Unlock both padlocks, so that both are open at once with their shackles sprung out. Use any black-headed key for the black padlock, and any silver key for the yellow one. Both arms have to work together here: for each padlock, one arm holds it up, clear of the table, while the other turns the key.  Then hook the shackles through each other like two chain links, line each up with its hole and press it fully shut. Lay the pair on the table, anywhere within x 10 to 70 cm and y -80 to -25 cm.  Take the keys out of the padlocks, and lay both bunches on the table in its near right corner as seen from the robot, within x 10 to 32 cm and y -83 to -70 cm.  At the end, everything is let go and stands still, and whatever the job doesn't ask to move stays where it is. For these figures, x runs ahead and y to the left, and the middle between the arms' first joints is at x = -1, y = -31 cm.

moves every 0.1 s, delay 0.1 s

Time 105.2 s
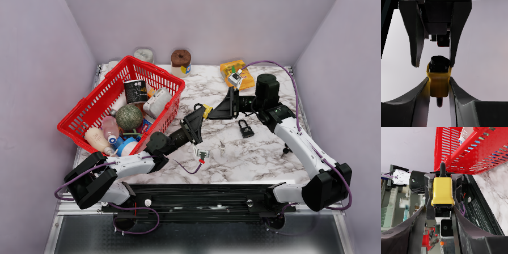C562 R521663350402516508518590540038 L519664353584467542517591537025

R502502500 L500496499
R504502500 L499497500
R505501501 L498497503
R505500503 L497498504499497499490
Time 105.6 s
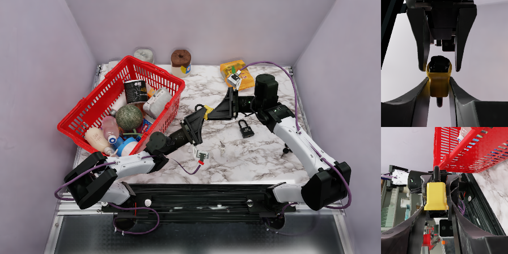C562 R520665350402517508518591538038 L520663352586466539518591537025

R504500502 L498499503
R503500502 L498499503
R503499502 L498498503
R503499502 L498498503
R504499502 L498498502
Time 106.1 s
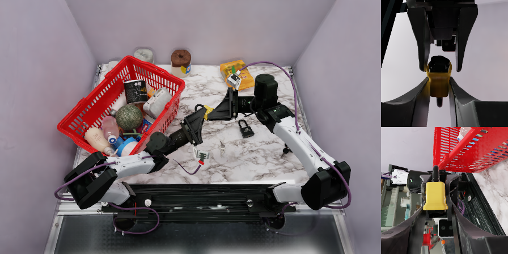C562 R520665350402517507518591538038 L520663352585467540518591537025

R504498501 L498498502
R504498501 L499498501
R503498501 L499498500
R502498500 L500498500
